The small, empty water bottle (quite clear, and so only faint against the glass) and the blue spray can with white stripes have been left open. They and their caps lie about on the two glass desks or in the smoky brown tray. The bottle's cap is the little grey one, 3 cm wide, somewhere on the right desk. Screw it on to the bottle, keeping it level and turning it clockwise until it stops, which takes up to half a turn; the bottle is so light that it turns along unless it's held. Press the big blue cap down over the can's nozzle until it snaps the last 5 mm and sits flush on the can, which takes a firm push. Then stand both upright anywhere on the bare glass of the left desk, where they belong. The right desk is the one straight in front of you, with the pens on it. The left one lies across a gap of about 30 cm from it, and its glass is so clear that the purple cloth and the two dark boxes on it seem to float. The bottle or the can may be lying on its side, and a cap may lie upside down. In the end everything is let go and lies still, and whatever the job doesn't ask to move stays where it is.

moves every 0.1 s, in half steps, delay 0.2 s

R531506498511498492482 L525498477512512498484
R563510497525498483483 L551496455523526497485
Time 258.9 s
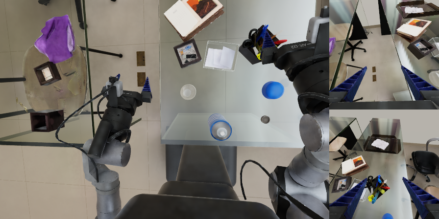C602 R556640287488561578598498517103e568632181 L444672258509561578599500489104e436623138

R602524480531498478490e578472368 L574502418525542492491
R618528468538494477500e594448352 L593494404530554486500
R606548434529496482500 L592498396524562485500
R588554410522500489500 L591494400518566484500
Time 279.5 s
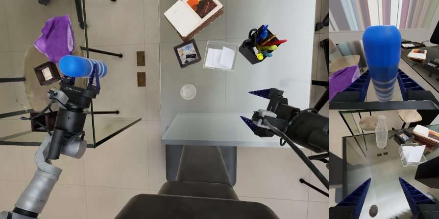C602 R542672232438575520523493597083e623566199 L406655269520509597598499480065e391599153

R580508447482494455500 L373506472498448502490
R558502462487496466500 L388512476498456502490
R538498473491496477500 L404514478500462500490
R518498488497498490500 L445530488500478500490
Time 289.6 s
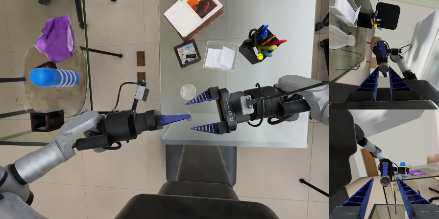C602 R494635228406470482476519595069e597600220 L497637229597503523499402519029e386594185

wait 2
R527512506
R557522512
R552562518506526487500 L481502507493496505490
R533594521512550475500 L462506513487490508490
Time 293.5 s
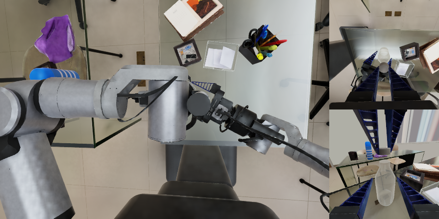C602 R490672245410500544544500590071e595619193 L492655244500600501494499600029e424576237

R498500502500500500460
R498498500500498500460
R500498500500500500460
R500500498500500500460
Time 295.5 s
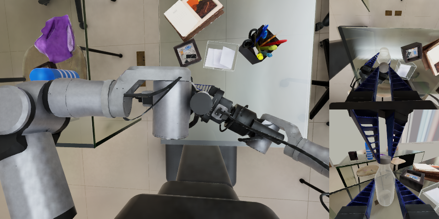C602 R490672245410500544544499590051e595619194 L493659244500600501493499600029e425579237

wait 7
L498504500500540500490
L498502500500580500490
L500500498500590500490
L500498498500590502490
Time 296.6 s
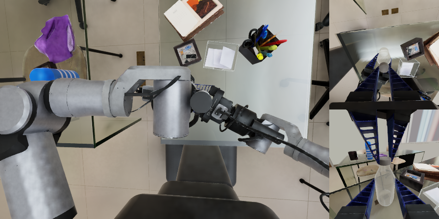C602 R490672245410500544544499590052e595619194 L493660244500600501515499599029e426579237

L500498500500590502490
L500500500500592500490
L500500500500592500490
L500502500500590502490
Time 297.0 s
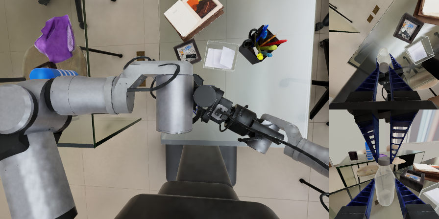C602 R490672245410500544544499590052e595619194 L493660244500600501575499566029e427579238

L500502500500590502490
L500500500500592500490
L498500500500592500490
L500502500500590502490
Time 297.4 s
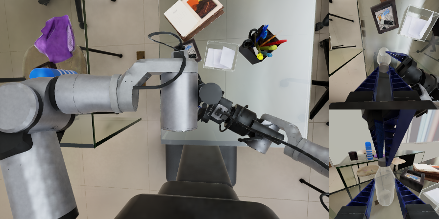C602 R490672245410500544544499590052e595619194 L493660244501600500600499503029e430578239

L500504500500590502490
L500504500500592500490
L500506500500592500490
L498506500502592500490
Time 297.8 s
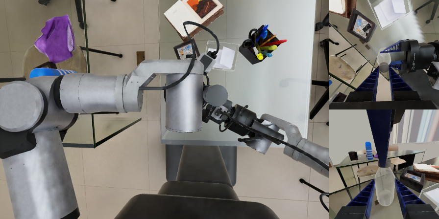C602 R490672245410500544544499590052e595619194 L493661244500600500578500438029e432578239

L498504500502592500490
L498502498500592502490
L498500500500590502490
L500500500500500500490
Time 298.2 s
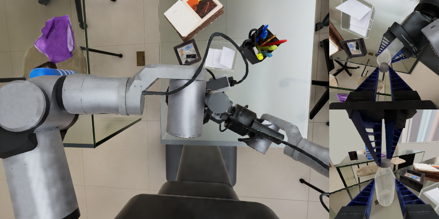C602 R490672245410500544544500590052e595619194 L493661244500600500520500402029e432577239

L500500500500500500490
L500500500500524500490
L500500500500510500490
hold
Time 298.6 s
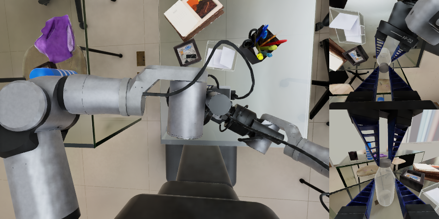C602 R490672245410500544544500590052e595619194 L493661244500600500497500400029e433578239

L500494500
L500488500
L500490500
R502504500 L500494500
R502504500 L500494500
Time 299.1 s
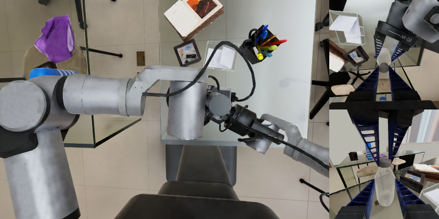C602 R490671245410499544544500590052e595619194 L493660244500600499495499400029e433578239

R502504500 L502494500
R502506500 L502496500
R502506500 L502496500
R502506500 L502496500
R502506500
R502506500
R502506498
R502508498498500498525
R504508499498500498525
R504506499498500500520
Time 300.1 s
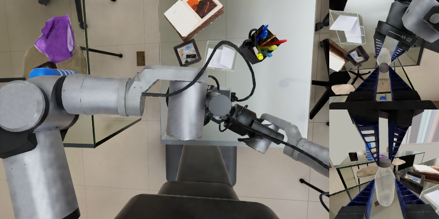C602 R489671245410499544544499590053e595619194 L493660244500600499495499400029e432577240

L494504499
L496504499
L496504501
L498502502
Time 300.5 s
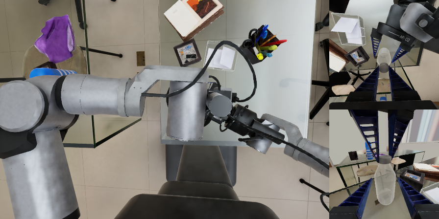C602 R490672245410500544544500590075e595619194 L493659244501600499495500400029e432577240

R520498489
R544500478
R561504468 L473480504500494500490
R566502465 L450460507500486500490
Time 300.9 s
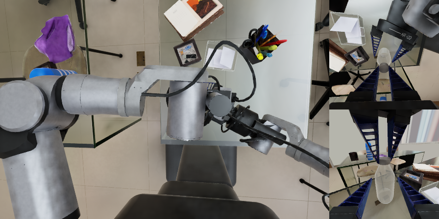C602 R493671244410499544544500590075e596618193 L493659244500600499495499400029e431577239

R553502471 L414460508500478500490
R537502479 L390468504500476500490
R518500488 L372480504500474500490
R507502495 L376486502500474500490
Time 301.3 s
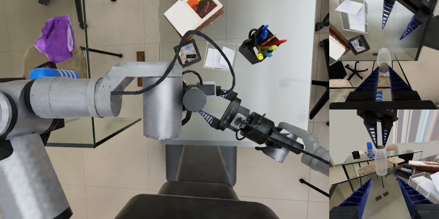C602 R504672238410499544544500590075e603614190 L480653245500600500507500400029e420573235

L375490496500474500490
L376490494500474498490
L374494488500472500490
L375496484500472500490
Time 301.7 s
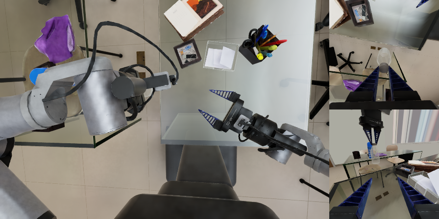C602 R506672237410499544544500590075e604613189 L453650246500600500526500403029e398567221

L378498478498474500490
L376498476500472500490
L374500474500472500490
L373502472500472500490
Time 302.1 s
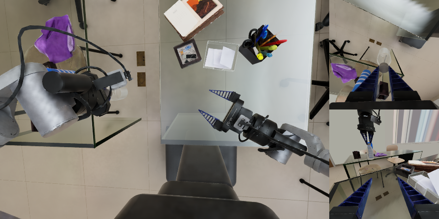C602 R506672237410499544544500590075e604613189 L427650242500600499544500410029e385558202

L373502470500472500490
L373502468500472500490
L372504465500470502490
L372504465500470502490
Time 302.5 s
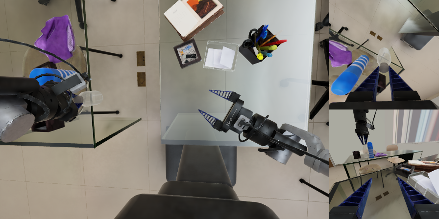C602 R506672237410499544544500590075e604613189 L401650237501600500560499420029e381548186

L387512470500474502490
L400520476500478502490
L445532486500488500490
L479540495
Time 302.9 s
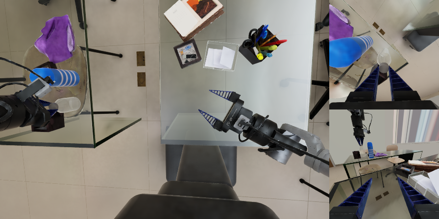C602 R506672237410499544544500590075e604613189 L378652230500600500573500432029e382542180

L500528500
L498508500
hold
hold
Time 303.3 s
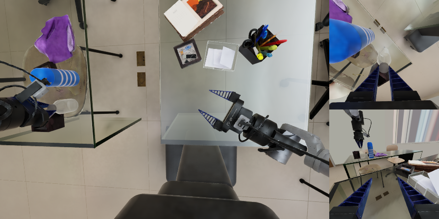C602 R506672237410499544544500590075e604613189 L373657229500600499576499435029e381545181

hold
L502504502
L502510500
L500510500
L500510498
L500510500
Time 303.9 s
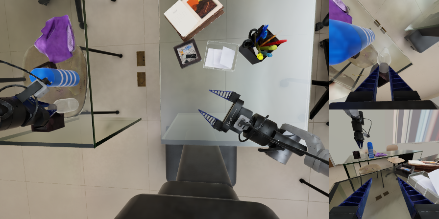C602 R506672237410499544544500590075e604613189 L373658229500600500576500435029e381545181

L500510498
L500510500
L500512498
L500510498
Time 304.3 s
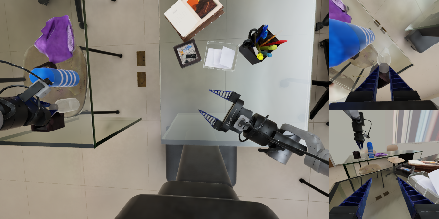C602 R506672237410499544544500590075e604613189 L373660229500600500576500435029e381546182

L498510498
L500500500
L500500500
L500500498
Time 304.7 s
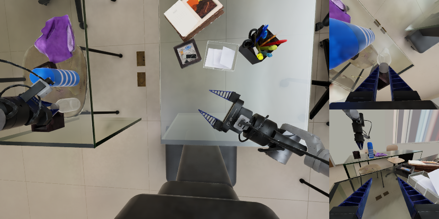C602 R506672237410499544544500590075e604613189 L373661229500600500576500435029e381547182

L500498498
L502496498
L502496498
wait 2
L502498500500500500523
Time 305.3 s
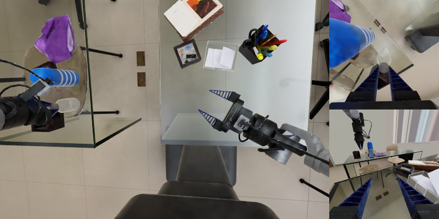C602 R506672237410499544544500590075e604613189 L373661229500600500576500435029e381547182

L500500500500500500523
L500500500500500500519
hold
hold
hold
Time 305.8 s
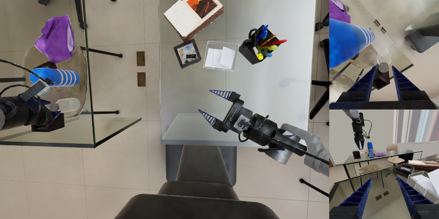C602 R506672237410499544544500590075e604613189 L373661229500600500576500435050e381547182

hold
L500480500
L500460500
L500438502
L502424502
L501426504
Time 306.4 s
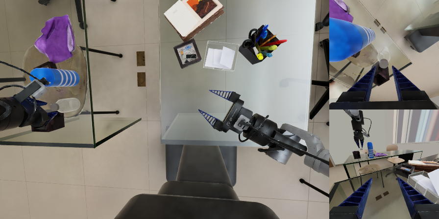C602 R506672237410499544544500590075e604613189 L373655229500600499576499435050e382543180

L503436505
L502454502
L501466504
L502484502
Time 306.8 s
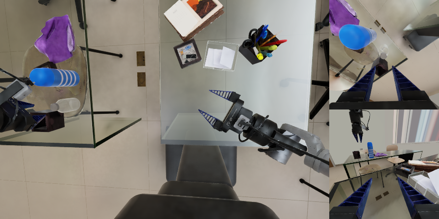C602 R506672237410499544544500590075e604613189 L373642229500600499576500435050e384536177

L502494502
hold
hold
hold
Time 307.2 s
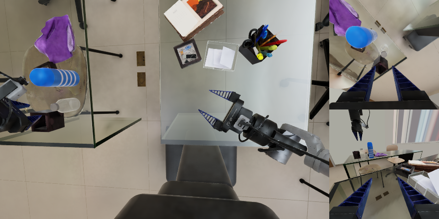C602 R506672237410499544544500590075e604613189 L373638229500600500576500435050e385535176

hold
hold
hold
hold
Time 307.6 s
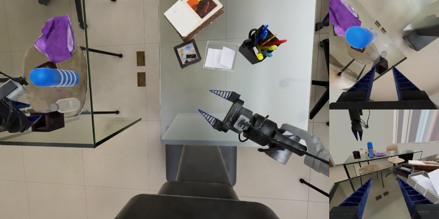C602 R506672237410499544544500590075e604613189 L373638229500600500576500435050e385535176

hold
hold
hold
hold
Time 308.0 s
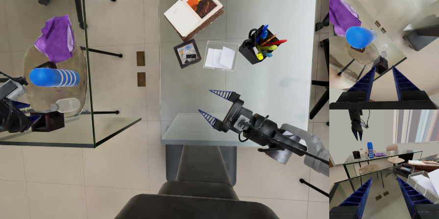C602 R506672237410499544544500590075e604613189 L373638229500600500576500435050e385535176

hold
hold
hold
hold
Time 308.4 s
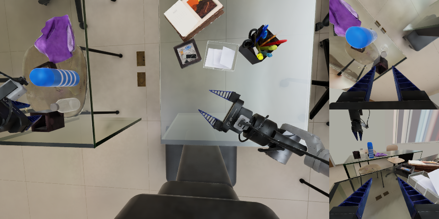C602 R506672237410499544544500590075e604613189 L373638229500600500576500435050e385535176

done
